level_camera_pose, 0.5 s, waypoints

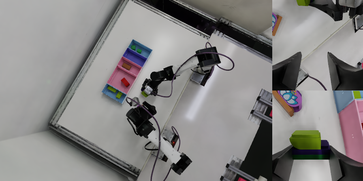R 70 1262 145, -60 54 -59, -76 -16 63, 63. L 88 1135 18, 20 77 60, 68 -55 48, 53. Camera 1336, 0 99 12, 100 0 0
R517815286440554441424484563063 L522784254520577560568445548053

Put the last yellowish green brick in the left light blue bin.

R516804281431518430428470563051 L515788266520577560568445548052
